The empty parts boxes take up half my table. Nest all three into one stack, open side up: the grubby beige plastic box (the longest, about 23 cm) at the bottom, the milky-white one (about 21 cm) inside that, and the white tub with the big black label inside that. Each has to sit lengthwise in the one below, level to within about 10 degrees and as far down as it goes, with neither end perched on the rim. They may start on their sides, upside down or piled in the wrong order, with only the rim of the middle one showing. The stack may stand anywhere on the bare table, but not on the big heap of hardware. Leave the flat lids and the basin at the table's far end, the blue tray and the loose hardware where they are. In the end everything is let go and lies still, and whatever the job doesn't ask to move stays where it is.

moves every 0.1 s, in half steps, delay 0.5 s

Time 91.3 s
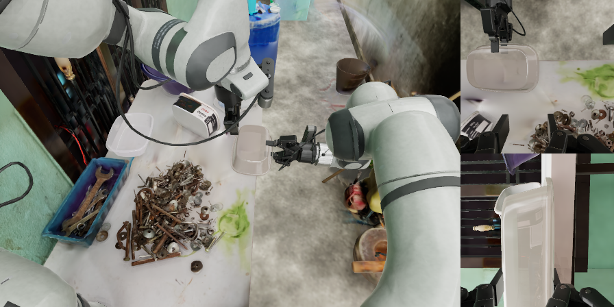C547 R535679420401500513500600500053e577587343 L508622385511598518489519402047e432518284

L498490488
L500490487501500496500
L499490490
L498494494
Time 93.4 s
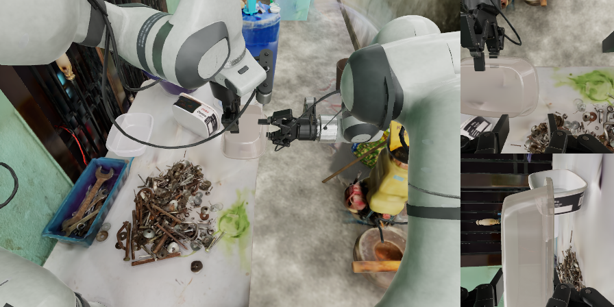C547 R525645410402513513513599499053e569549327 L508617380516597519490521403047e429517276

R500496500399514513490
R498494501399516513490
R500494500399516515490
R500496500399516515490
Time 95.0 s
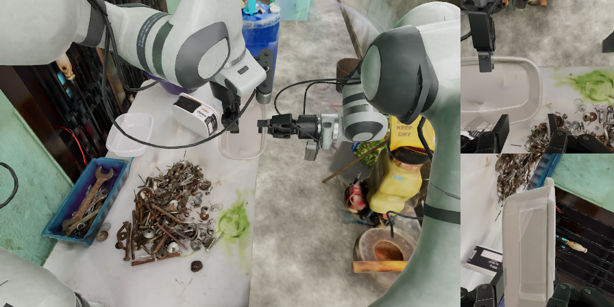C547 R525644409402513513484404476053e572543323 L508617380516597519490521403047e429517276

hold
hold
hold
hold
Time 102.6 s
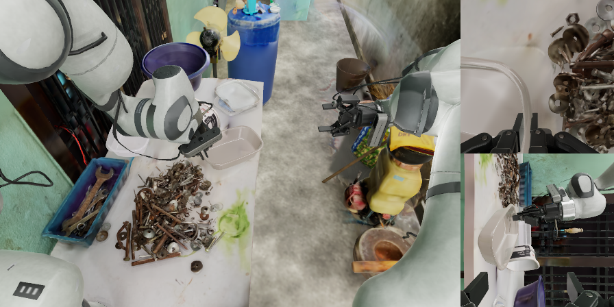C547 R573642418401511498489401501088e597565334 L483676404518598510415521452021e433532322

hold
hold
R500500500542494501500 L496470499500498500500
R500500500585490501500 L491440499500494500500
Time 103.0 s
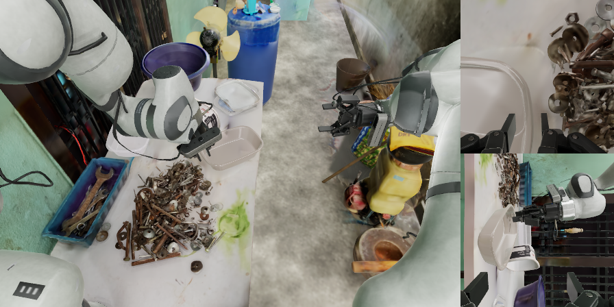C547 R573642418401511498489401501088e597566334 L483676404518598510415521452032e432531321

R501504496555494501500 L492448494
R499504496558494502500 L488468496498488501500
R498498501589490502500 L485484505500476500500
R499502498597490501500 L477480514500468500500
R501502497598490503500 L476482510501462502500
R501502496600488502500 L474490511501462502506
R499502496599488500500 L475490515501462502506
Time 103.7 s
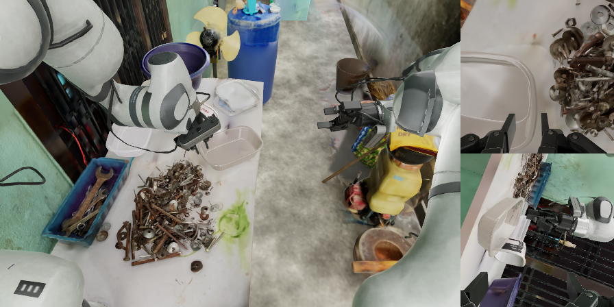C547 R573642418401511498492413451088e598566333 L481667404518598511418521447032e432528315

R499502498599490500500 L475486513500462500507
R499502498600490502500 L475486513501462502500
R499502498597488501500 L475488513501462502500
R499502498597488501500 L475488513501462502500
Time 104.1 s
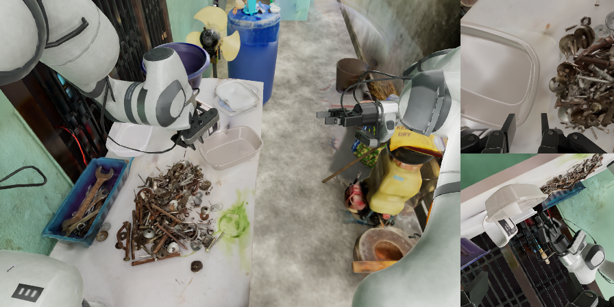C547 R573642417401510498499472404088e601566332 L477664407514598516435521427034e432527313

R499502498597488501500 L473488515498462501500
R499504496598490503500 L473488513498462501500
R499504498600490502500 L475490515501462502505
R499504498600488502500 L475492515501462502505
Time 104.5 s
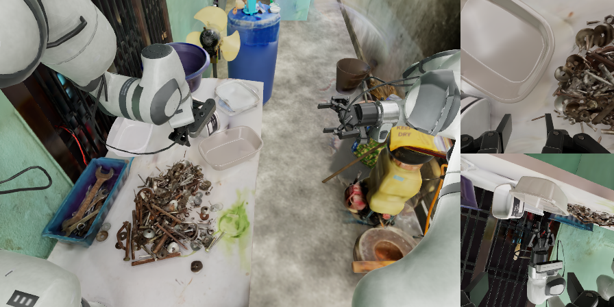C547 R573642417401511498507547412088e603566332 L471661411509598520458522412041e433526312

R499504498597488501500 L475496515501462502500
R499502498597490501500 L474498517500462500500
R499502498555494501500 L473502515500462500500
R499502496511498501500 L473500515498462501500
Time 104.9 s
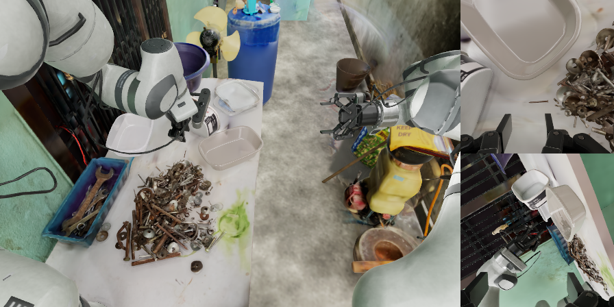C547 R573642417401511498511595470088e605567331 L466659415503598521486521403042e433526312

L474498517499462503500
L476498516501462502500
L475500515501462502500
L472500516501462502500
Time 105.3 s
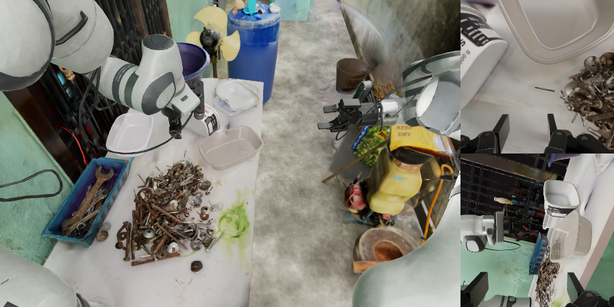C547 R574642417401511498510594531088e607567330 L460659418497598521514522403046e434527313

L474498517498462501500
L476498516498462501500
L476500516500462500500
L476500516501462502500
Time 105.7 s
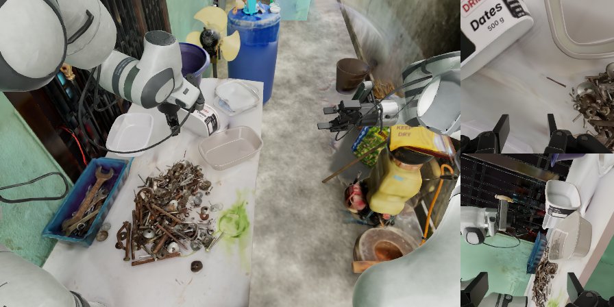C547 R574643417401511498510595531088e607567330 L455659421491598520541522411046e436528315

L475504515500462500500
L476504516498460501500
L476506516500460500500
L478506516500462500500
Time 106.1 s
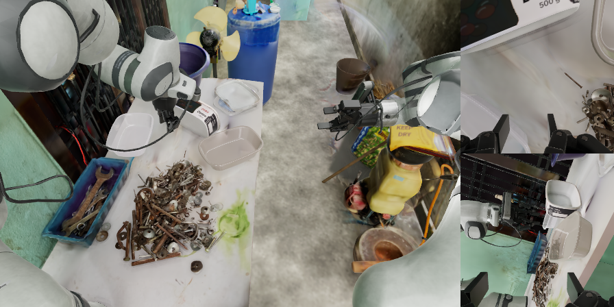C547 R573643417401511498510595531088e607567330 L449659425486598516564522427046e437530318

L477504514500462500500
L475504515498462501500
L478504516498464501500
L483506512500468500500
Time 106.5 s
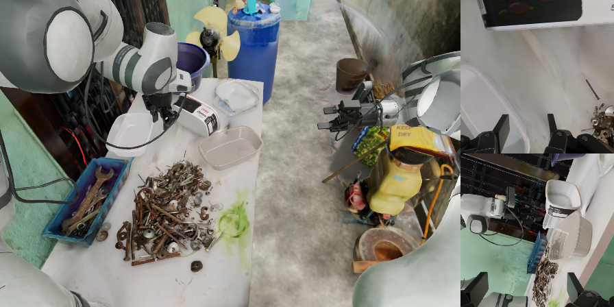C547 R573643417401511498510595531088e607567330 L443660429481598511583522449046e439533321

L486502509500478500500
L489500506500482500500
L490500508498482501500
L490502508498482501500
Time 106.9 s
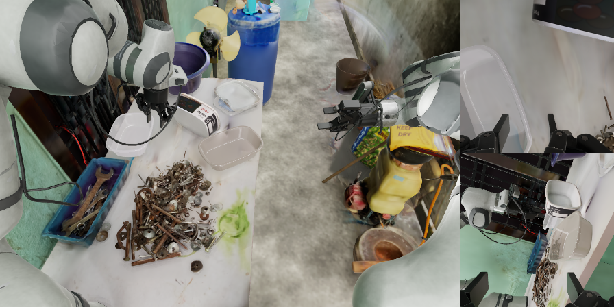C547 R573643417401511498510595531088e607567330 L438661432479598505594522474046e440536325

L492502507499482498500
L491500505499484498500
L491500505500486500500
L497500503500492500500
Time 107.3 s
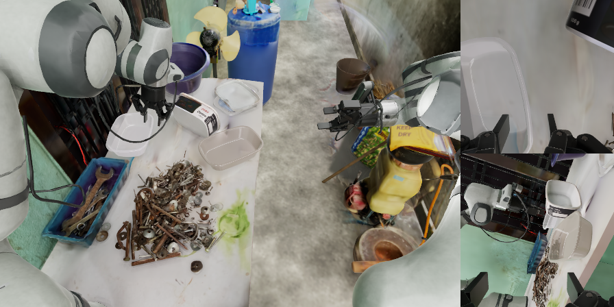C547 R573643417401511498510595531088e607567330 L434662433478597502597522489046e441538328

hold
hold
hold
hold
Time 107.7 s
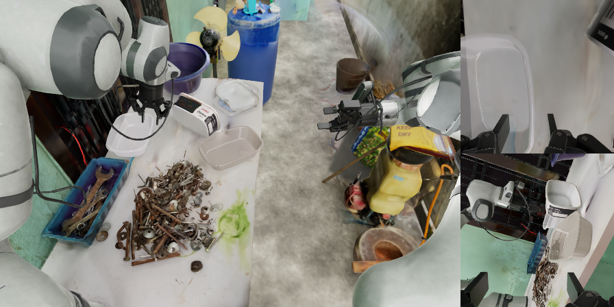C547 R573643417401511498510595531088e607567330 L432663435478598499598522500046e441540329

L496522499
L494540500
L495540504
L497530505
L497520503
L495524504
